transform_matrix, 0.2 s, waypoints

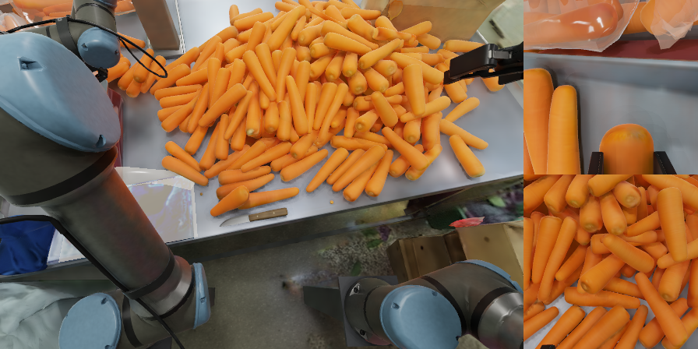R 378 -369 428, 48 -2 -88, -3 -100 1, 87. L 619 531 173, -12 63 -76, 12 -75 -65, 34. Camera 72 -5 747, 40 -2 -92, -2 -100 1
right matrix: 0.879 -0.030 0.475 0.378 -0.021 -1.000 -0.023 -0.369 0.476 0.011 -0.880 0.428; gripper: 0.087
left matrix: 0.985 0.124 -0.119 0.619 0.172 -0.754 0.634 0.531 -0.011 -0.645 -0.764 0.173; gripper: 0.034

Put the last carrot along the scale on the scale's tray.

left matrix: 0.987 0.119 -0.110 0.619 0.162 -0.746 0.646 0.610 -0.005 -0.655 -0.756 0.172; gripper: 0.000
